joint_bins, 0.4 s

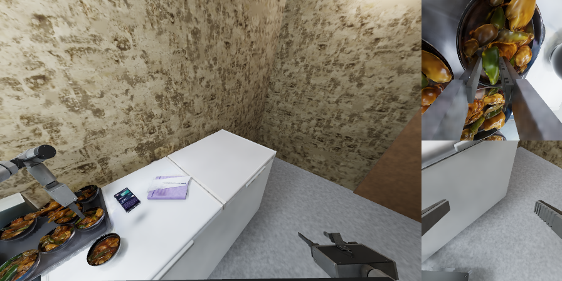R joints 64 -69 -70 -139 29 65 2, 390 -390 103, 77 2 -64, 3 -100 0, 92. L joints -142 -37 143 -57 -87 93 30, 493 585 74, -17 -32 -93, -42 -83 36, 18. Torso joints 655. Base. Camera 136 -1 679, 86 0 -52, -1 -100 -1

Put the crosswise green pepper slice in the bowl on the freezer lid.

128 128 128 128 128 128 128 255 125 133 128 118 125 132 120 48 128 128 128 128
